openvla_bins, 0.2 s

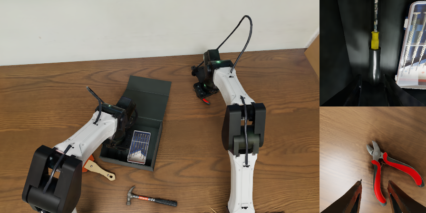R 187 -55 965, -8 29 95, 90 -39 20, 36. L -158 153 842, -9 51 86, 98 21 -2, 28. Camera 870, 0 -46 -89

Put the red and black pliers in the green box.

128 132 136 128 128 128 98 125 117 103 133 128 126 77
